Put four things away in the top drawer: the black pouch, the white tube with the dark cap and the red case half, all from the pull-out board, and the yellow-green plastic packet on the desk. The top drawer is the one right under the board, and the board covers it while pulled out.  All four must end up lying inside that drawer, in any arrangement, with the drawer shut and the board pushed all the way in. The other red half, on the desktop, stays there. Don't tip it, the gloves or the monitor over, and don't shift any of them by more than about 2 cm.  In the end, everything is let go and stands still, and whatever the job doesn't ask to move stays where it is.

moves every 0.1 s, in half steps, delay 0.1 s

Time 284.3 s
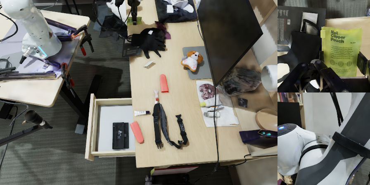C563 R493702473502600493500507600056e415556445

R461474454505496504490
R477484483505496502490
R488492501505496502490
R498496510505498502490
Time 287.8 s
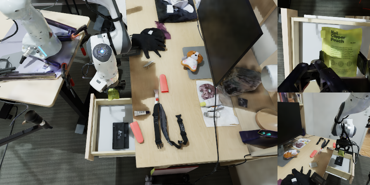C563 R466716355500600503600500507056e430567427

R494494469494508499490
R498494479496504500490
R497494481
R497494481
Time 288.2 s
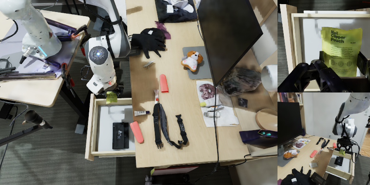C563 R466716353501600503600499504055e431568427

R497492481
R497494483
R498496490
hold
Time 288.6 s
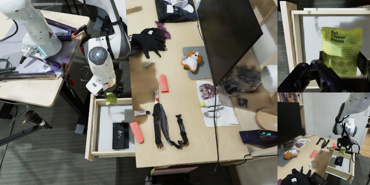C563 R465715351501600501600499503055e431568427

hold
hold
hold
hold
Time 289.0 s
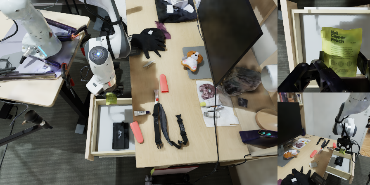C563 R465715351500600501600500504055e432569427

hold
R500530500
R502564501
R504616500
R503658493
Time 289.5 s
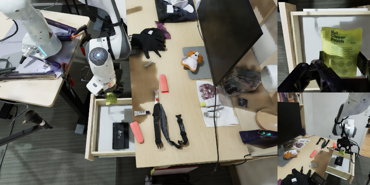C563 R466720353501600502600499502055e435574426

R502686486497496503490
R502700481495496502490
R507698479495496502490
R511694481
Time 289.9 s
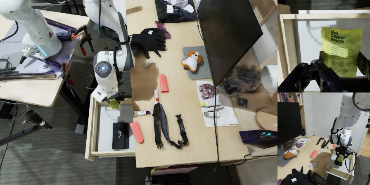C563 R465746354500600502600500502056e444591420

R513672480
R515652481
R514620482
R516596483
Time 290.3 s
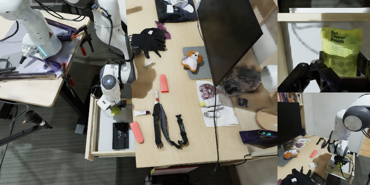C563 R466769353498600502600502503055e450610415

R515570485
R513552486
R509542489
R507538490
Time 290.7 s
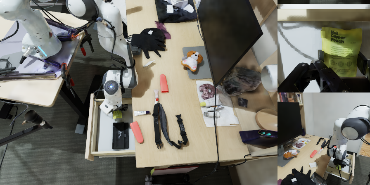C563 R467778352498600501600502503056e451619413

R506526492
R503518493
R503510493
R502506495
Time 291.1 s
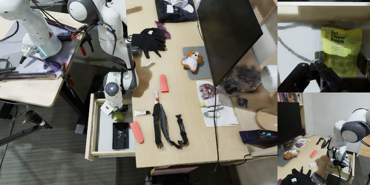C563 R467781352498600501600502504055e451622412

R502504495
R502504496
hold
hold
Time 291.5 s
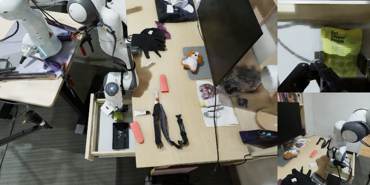C563 R467782351499600500600501504055e450623411

hold
hold
R501496503
R501496503
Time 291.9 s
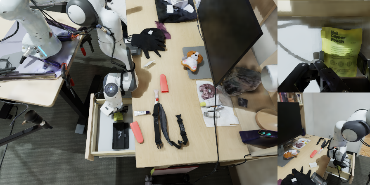C563 R467782351500600500600500504055e450623410

R501496503
R499496502
R499496502
R499494502500500500516
R499494502500500500516
R497466503500500500516
R495438502500500500509
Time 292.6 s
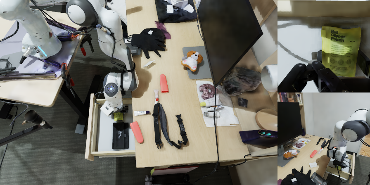C563 R468781351501600500600499504071e450620410

R490390502
R487352505
R482324510
R480310520505500504500
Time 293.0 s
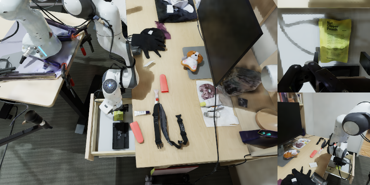C563 R469766348502600497600498504071e449609413

R477308527508500506500
R475310531508502506500
R480324530508504506500
R484340530508506506500
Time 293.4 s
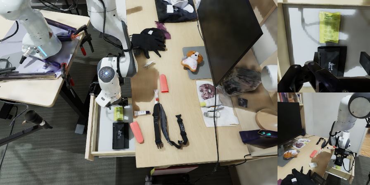C563 R469739347502600497600498506071e444588420

R497370525508506506475
R508396517506506505475
R516428509505482504478
R522448501504460506489
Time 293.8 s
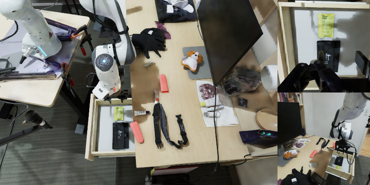C563 R472721348502600498600498507047e437576424

R526464496504442506500
R534468489504434506500
R546474481502430505500
R554478474503428503500
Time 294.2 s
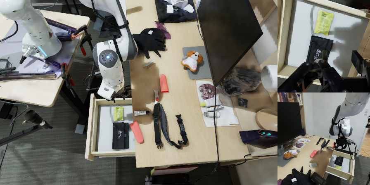C563 R477717347501600498593499538046e435573424

R560486470503426503500
R565494468505426504500
R568498467504426506500
R568504465502426505500
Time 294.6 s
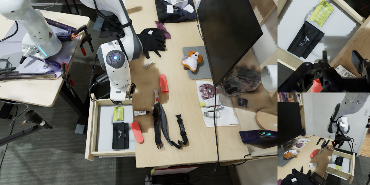C563 R486714344503600499572498570046e435574420

R567508462501426507500
R567514462500426509500
R571518459500426509500
R573520458500426509500
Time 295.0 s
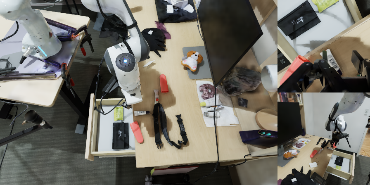C563 R496713340504600500541499591046e437577415

R568528460499426508500
R560534463499426508500
R545544472500442509500
R532552477500458509500
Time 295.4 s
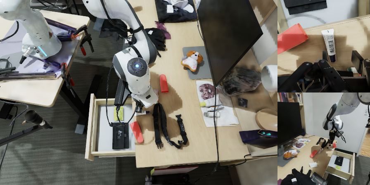C563 R505714336504600500506500600046e439582411

R518544484500476509500
R509536489500486509500
R503524493500492509500
R502518496500496509500
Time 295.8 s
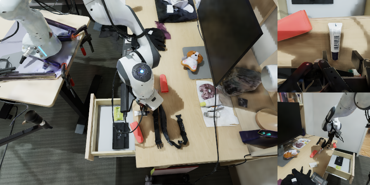C563 R508718334504600500496500600046e440586408

R499514497500498509500
R499514497500498509500
R499514497501500507500
R500512496
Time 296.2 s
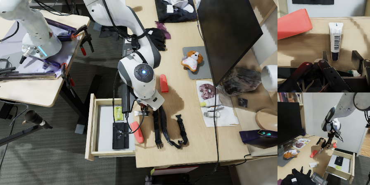C563 R508719334501600500494500600046e441588408

R499508497
hold
hold
R501496503
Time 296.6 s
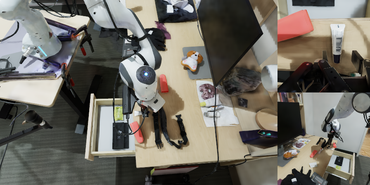C563 R508720334500600500495500600046e442589407

R499496502
R499496502
R497498501
R499496502
R497498501
R499498502
R499498502
R497510501
R497524501500502500500
R497536501
R497546501
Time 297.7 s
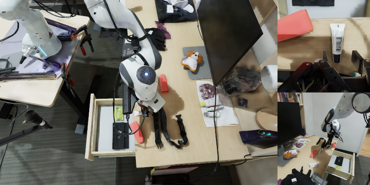C563 R507721334499600501496499600046e442590407

R501546498
R507544494
R512536492
R516532490496502494500
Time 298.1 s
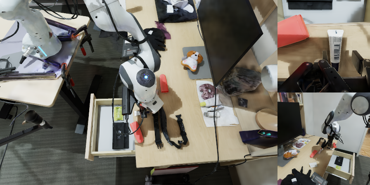C563 R506726335497600502496498600046e443592406

R516526490496502494500
R516522490496502494500
R515518491496502494500
R515516491496502494500
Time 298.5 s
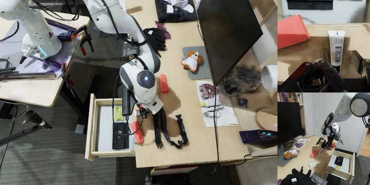C563 R506728335497600501495498600046e443594406

R515514491496502494500
R515512491498502495500
R513512491498502495500
R510512492
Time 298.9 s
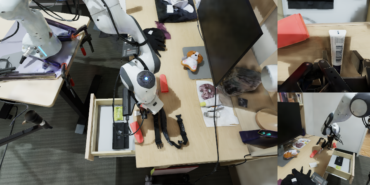C563 R507729334498600501496499600046e443594406

R507510494
R503506497
hold
hold
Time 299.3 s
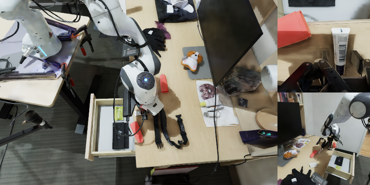C563 R508730334499600500497500600046e444596405

R500496500
hold
hold
R497498503
R498498504
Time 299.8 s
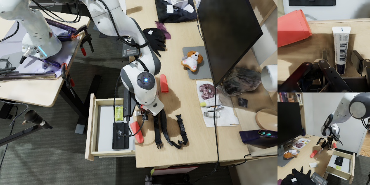C563 R508730333500600500497500600046e444596405

R498498504
R498498504
R498498504
R498498504500500500460
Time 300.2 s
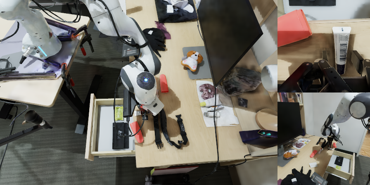C563 R508730333500600500496500600046e444596405

R498498504500500500460
R498498504500500500460
R497498503500500500468
R497498503500500500478
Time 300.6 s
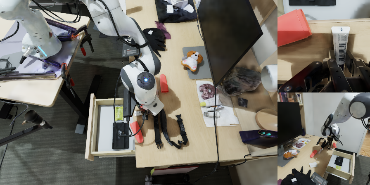C563 R508730333500600500496500600019e444596405

R497498501500500500481
R497498501500500500481
R497498501500500500481
R497498501
R497498501
R497498501
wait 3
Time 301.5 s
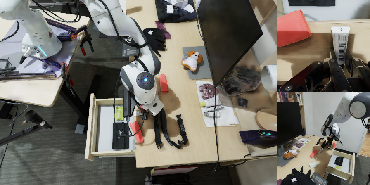C563 R507730334500600500496500600019e444595405

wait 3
R500472500
R498444499
R486426496500504500490
R470418493499508502490
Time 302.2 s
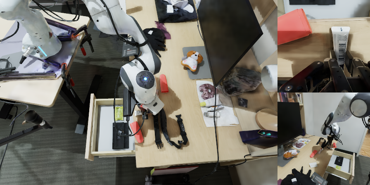C563 R509725333502600500497500600019e443592406

R449432490499528506490
R434448490498548510490
R422468487498566510490
R417484485497574512490
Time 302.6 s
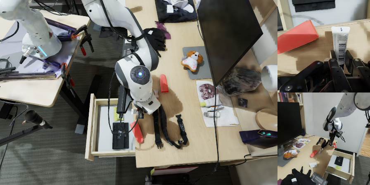C563 R502716330501600498515502599019e440586408

R413492483498576510490
R413494479496578509490
R414494477496578509490
R417492476494578508490
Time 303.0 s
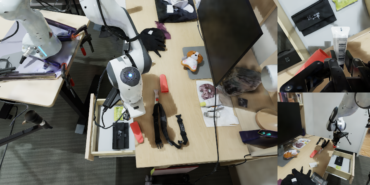C563 R488717326496600497550504587019e440583410

R419490475495578506490
R421490476495578506490
R424490475495580506490
R424490475495580506490
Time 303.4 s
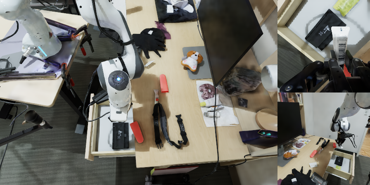C563 R475717322493600497579508561019e439583411

R428496474494578508490
R433502474494578508490
R443514475494576508490
R451524473493576510490
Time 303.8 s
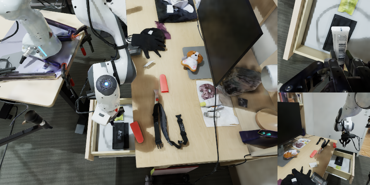C563 R464717319490600499596510527019e440583411

R459554475494554508490
R462580472496532509490
R476620476497516507490
R490652474496510505490
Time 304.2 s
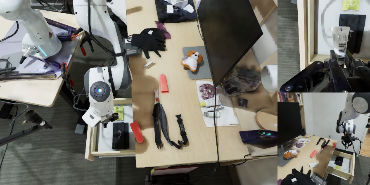C563 R456725319487599501599512506019e442590409

R501674470495506502490
R504686467
R496682465
R489676462
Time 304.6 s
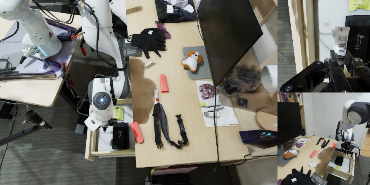C563 R453749319486599500599514502019e445604403

R486654463
R486636463
R493608466
R501588470
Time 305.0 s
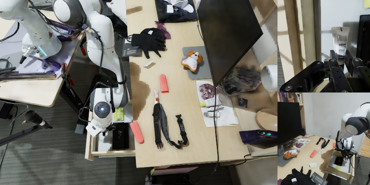C563 R448769318485599500599515502019e446618397

R510570474
R513558475
R514552478
R513550480
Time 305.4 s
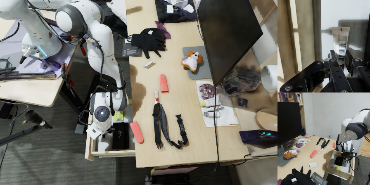C563 R448775317485599500599515502019e445625395

R513542482
R512534483
R510526483
R512522483
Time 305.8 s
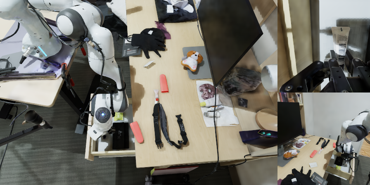C563 R448778317486599499599514503019e444628394

R509520484
R509520484
R508518488
R506514492
